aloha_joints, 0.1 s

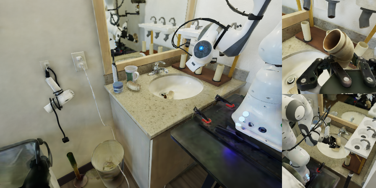R joints -1 -7 9 -167 -104 125 -29, 388 -116 176, 49 -75 -45, -81 -59 10, 50. Camera -159 633 489, 74 -40 -55, -48 -88 -1
[-0.017, -0.127, 0.163, -2.913, -1.811, 2.173, -0.509, 0.56]

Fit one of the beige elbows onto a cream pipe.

[-0.070, -0.132, 0.119, -2.930, -1.906, 2.173, -0.510, 0.11]
